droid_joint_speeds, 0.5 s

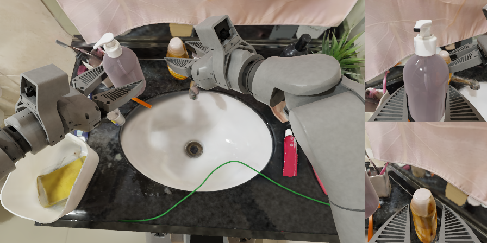R joints -63 -2 -22 -92 -9 -52 33, 672 87 96, 58 59 -56, 71 -71 0, 59. L joints 96 65 7 -116 -57 21 -6, 586 207 125, 76 -47 -45, -53 -85 0, 74. Camera 332 44 550, 33 5 -94, 5 -100 -4

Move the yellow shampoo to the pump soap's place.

[0.00, 0.01, 0.00, 0.01, 0.00, 0.01, -0.01, 0.70, 0.00, 0.00, 0.00, 0.00, 0.00, 0.00, 0.00, 0.44]
